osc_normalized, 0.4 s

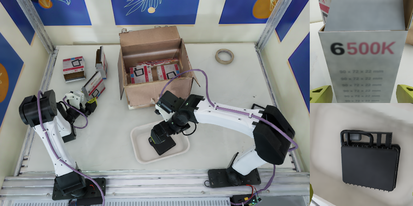R 174 -47 92, 1 33 -95, 48 -83 -28, 93. L 414 293 40, 82 -55 -14, -56 -83 0, 57. Camera -175 18 942, 51 -3 -86, -7 -100 -1

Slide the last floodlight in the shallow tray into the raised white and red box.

[-0.081, 0.074, -0.076, -0.417, -0.231, -0.033, -1.00, 0.000, 0.000, 0.000, 0.000, 0.000, 0.000, -0.21]
